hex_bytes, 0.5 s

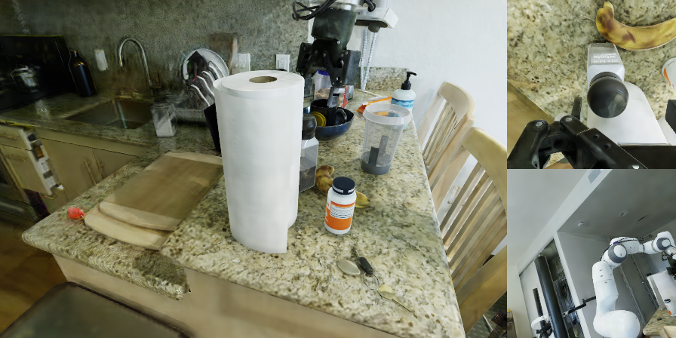R 126 185 572, -14 99 -8, 48 0 -88, 81. Camera 395, -2 52 85, 100 3 0

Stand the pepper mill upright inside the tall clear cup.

75380D818805813802159
